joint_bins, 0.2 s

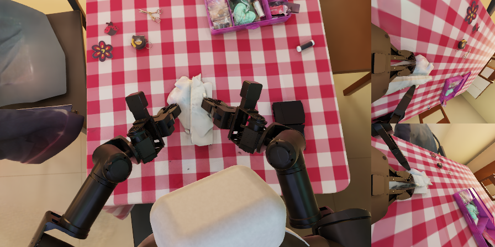R joints 8 -9 6 -120 -62 54 -34, 435 -87 48, 64 32 -70, -7 -88 -47, 12. L joints -8 29 -34 -109 80 31 40, 439 19 26, 59 -41 -70, -7 -88 47, 6. Camera 143 28 1093, 21 -3 -98, -15 -99 0

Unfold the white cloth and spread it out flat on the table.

128 128 128 128 128 128 128 0 128 128 128 128 128 128 128 16
